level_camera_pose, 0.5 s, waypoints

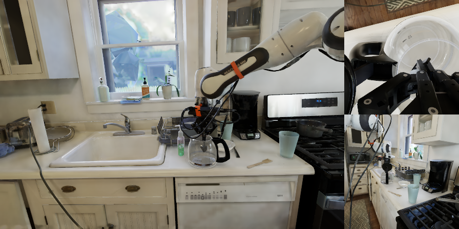R 148 322 793, 0 100 -3, -96 1 27, 6. Camera 453, -1 23 97, 100 4 0
R537581448500600497404501527006

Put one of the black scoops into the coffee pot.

R536584451500600500404500527000
